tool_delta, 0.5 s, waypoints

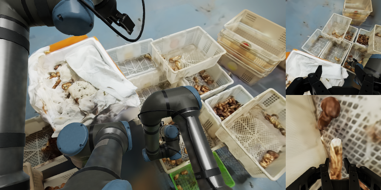R 137 1219 431, -6 94 33, 15 34 -93, 46. L -77 394 527, 29 88 38, 79 1 -61, 88. Camera 1250, 0 85 52, 100 0 0

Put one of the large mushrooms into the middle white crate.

R501496482500500500485
